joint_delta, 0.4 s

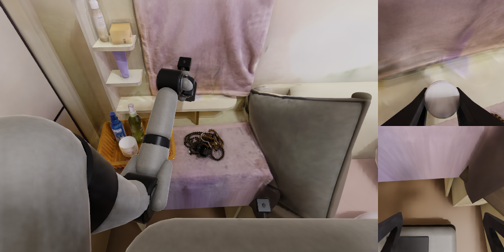R joints 57 31 -6 -134 12 26 16, 283 -163 -112, 67 -1 -74, -1 -100 0, 89. L joints -11 -6 -10 -106 -1 70 -2, 660 74 158, 72 -16 -67, -22 -98 0, 30. Torso joints 595. Base. Camera 65 62 589, 70 0 -72, 0 -100 0

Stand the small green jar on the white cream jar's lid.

R500500500500500500500499 L502499499505500509504470 B500500500
